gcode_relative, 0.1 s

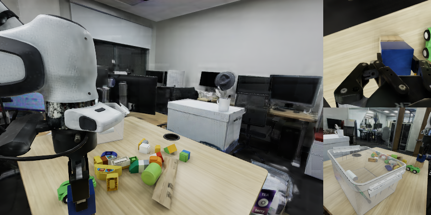R 278 -307 94, -1 0 -100, 41 91 0, 52. Camera 147 -606 371, 79 57 -24, 60 -80 5

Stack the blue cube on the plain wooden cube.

G91 G1 X-0.4 Y0.1 Z-0.7 A0.0 B0.0 C0.0 S12.3
